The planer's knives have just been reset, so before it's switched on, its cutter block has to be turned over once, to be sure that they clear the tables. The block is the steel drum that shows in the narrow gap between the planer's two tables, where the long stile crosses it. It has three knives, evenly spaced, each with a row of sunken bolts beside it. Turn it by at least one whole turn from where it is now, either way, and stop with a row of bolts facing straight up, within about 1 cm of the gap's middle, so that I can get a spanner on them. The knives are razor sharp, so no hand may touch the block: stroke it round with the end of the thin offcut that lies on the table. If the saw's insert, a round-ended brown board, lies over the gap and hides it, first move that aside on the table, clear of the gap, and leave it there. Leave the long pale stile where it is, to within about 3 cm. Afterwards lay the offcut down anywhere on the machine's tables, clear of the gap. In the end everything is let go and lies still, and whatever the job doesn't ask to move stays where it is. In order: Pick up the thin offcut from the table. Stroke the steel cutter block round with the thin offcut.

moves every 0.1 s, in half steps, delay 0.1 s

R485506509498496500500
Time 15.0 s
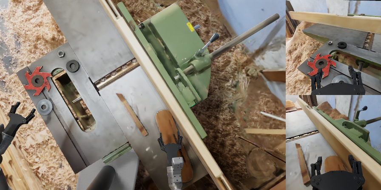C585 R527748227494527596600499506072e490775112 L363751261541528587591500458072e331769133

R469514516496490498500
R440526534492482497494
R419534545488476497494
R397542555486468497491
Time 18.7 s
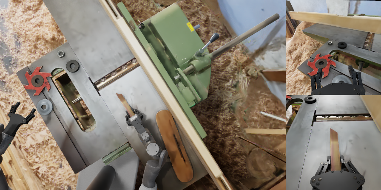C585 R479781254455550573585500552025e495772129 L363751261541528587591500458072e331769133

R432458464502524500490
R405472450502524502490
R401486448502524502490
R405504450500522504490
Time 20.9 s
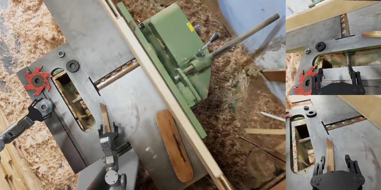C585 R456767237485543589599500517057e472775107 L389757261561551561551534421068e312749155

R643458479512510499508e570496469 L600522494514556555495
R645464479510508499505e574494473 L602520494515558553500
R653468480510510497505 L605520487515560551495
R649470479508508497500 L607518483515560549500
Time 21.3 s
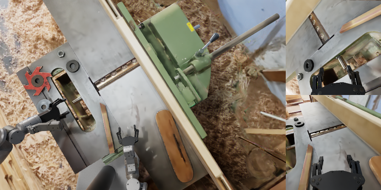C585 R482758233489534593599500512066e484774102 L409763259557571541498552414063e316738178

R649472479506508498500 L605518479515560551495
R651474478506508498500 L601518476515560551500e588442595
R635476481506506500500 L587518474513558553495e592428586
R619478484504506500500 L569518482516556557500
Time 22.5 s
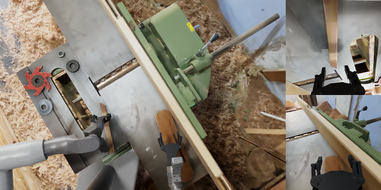C585 R527748227495527596600498506072e501770101 L448771246494595529402501480052e374691209

L496500504
hold
hold
L500506500500500500495
L500512500500502500495
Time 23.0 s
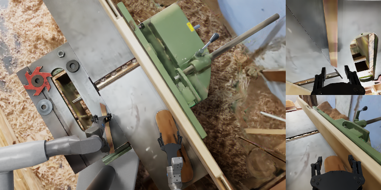C585 R527748227495527596600498506072e501770101 L448771246493595530402500480051e376690209

L502530498500502500495
L502546498e516488495
L500552496e520484493
L494542504
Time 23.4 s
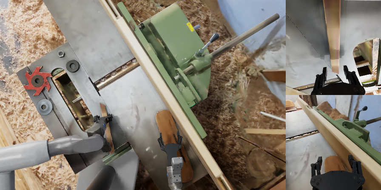C585 R527748227495527596600498506072e501770101 L449778245495595529402500481046e377690208

L496536502
L500534498
L500518500500500500460e510496497
L500508498500500500460e508490496
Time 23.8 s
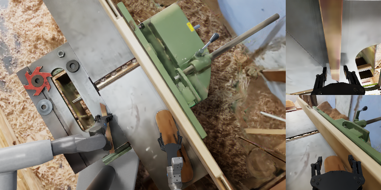C585 R527748227495527596600498506072e501770101 L448784246494595530402500481040e379691208

L500500502502500500467
L500500500500500500476
L502500498500502500476
L502500498500502500476
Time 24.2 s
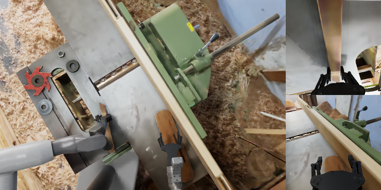C585 R527748227495527596600498506072e501770101 L448784246494595530402500481025e380690208

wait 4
L500478504498498498490
L499456508498494496490
L501438522489478477490
L504434530480466461490
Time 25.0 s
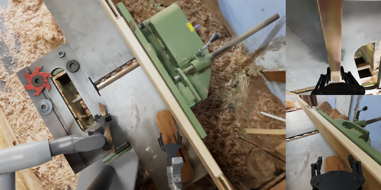C585 R527748227495527596600498506072e501770101 L448779246496596527403503478025e377688208

L507446548479456449490e428498505
L515460553478452443490e430514504
L508470568480448445490
L509476574480444443490
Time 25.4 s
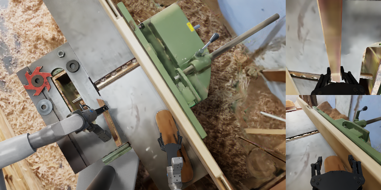C585 R527748227495527596600498506072e501770101 L451769255525595516420530448025e364689209

L505482578478444445490
L501484580479444447490
L499486578475446448490
L499486572471448448490
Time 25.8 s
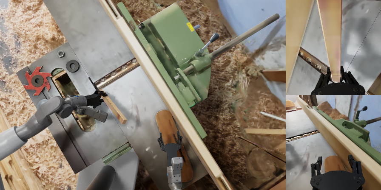C585 R527748227495527596600498506072e501770101 L453764270555582518463543418025e354700209

L499486572469448448490
L500484566469452446490e484576493
L498484564466454444490e487580489
L496486564464454442490
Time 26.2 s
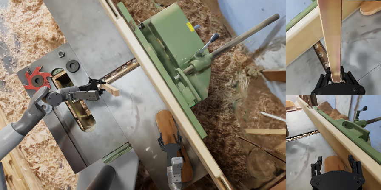C585 R527748227495527596600498506072e501770101 L454760284575561525509529405025e350713208

L490494567467454446490
L484500569467454448490
L482516561471458456490
L477530554474462466490
